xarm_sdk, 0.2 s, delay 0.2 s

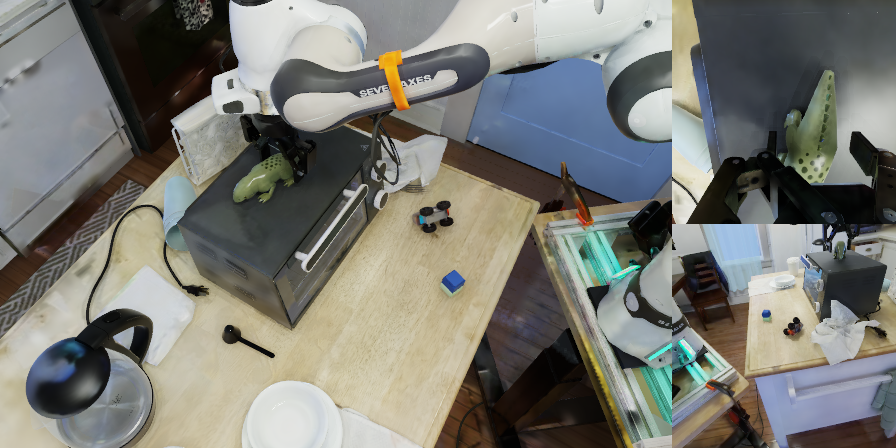R 649 -281 237, 0 -1 -100, -74 67 -1, 71. Camera 636 334 955, -8 -56 -83, -99 14 0
arm.set_servo_cartesian([648.9, -281.1, 236.9, -179.6, -0.1, -132.2])
arm.set_gripper_position(682)

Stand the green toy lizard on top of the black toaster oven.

arm.set_servo_cartesian([649.8, -281.6, 309.9, -180.2, 0.0, -132.3])
arm.set_gripper_position(850)
